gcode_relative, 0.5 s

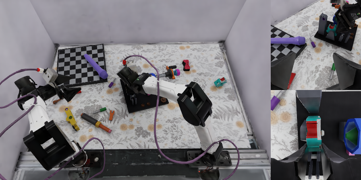R 363 61 83, 63 16 -76, 24 -97 -1, 24. L 299 323 235, 65 -75 -9, -76 -66 1, 79. Camera -181 24 963, 51 2 -86, 0 -100 -2

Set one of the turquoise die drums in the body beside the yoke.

T1 G91 G1 X-1.1 Y-1.6 Z-6.0 A3.7 B-13.2 C-1.1 S10.2
T2 G91 G1 X0.0 Y0.0 Z0.0 A0.0 B0.0 C0.0 S78.8
